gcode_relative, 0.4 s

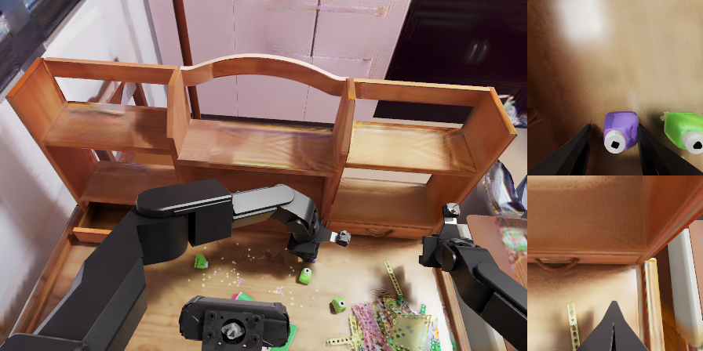R 435 -402 99, 62 0 -78, 0 -100 0, 0. L 434 -129 18, -5 -25 -97, -97 23 -1, 43. Camera 1 -25 859, 62 3 -78, 8 -100 2

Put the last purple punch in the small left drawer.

T2 G91 G1 X4.4 Y-1.3 Z17.4 A-0.1 B-1.0 C-0.4 S21.2
